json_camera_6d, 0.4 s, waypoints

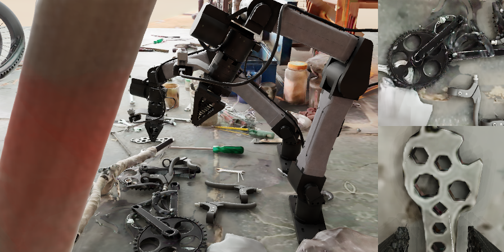R -134 39 1455, -11 92 37, -3 -37 93, 45. L 22 -30 851, -46 80 37, 10 -37 92, 94. Camera 612, 0 -92 -38
{"right": {"position": [-0.134, 0.039, 1.455], "rotation": [-0.993, -0.096, -0.069, -0.028, -0.373, 0.928], "gripper": 0.045}, "left": {"position": [0.022, -0.030, 0.851], "rotation": [-0.881, -0.464, -0.095, 0.097, -0.372, 0.923], "gripper": 0.094}}

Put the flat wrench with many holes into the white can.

{"right": {"position": [-0.133, 0.043, 1.458], "rotation": [-0.992, -0.109, -0.070, -0.023, -0.381, 0.924], "gripper": 0.046}, "left": {"position": [0.022, -0.030, 0.851], "rotation": [-0.880, -0.465, -0.094, 0.097, -0.372, 0.923], "gripper": 0.094}}
